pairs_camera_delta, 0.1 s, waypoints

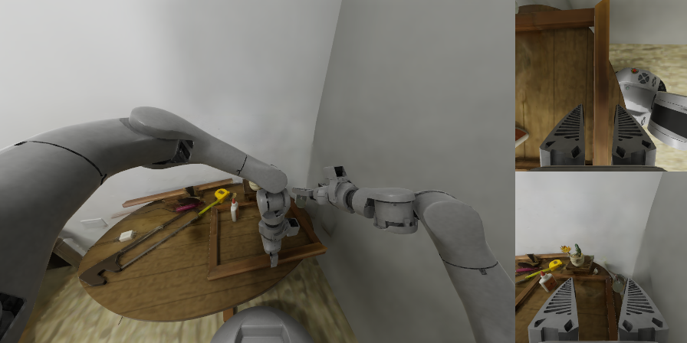R 218 72 636, -21 -2 98, 97 -14 21, 119. L 54 348 607, 2 80 60, 21 58 -79, 75. Base. Camera 706, 0 -84 -54

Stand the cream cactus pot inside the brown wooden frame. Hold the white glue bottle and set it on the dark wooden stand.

R: position x=+0 y=+0 z=+0 rotation rx=+0.0 ry=+0.1 rz=+0.1 grip=-1 | L: position x=+0 y=-11 z=-8 rotation rx=+0.0 ry=+0.1 rz=+0.0 grip=+1 | base forward=+0 left=+0 turn_left=-0.1
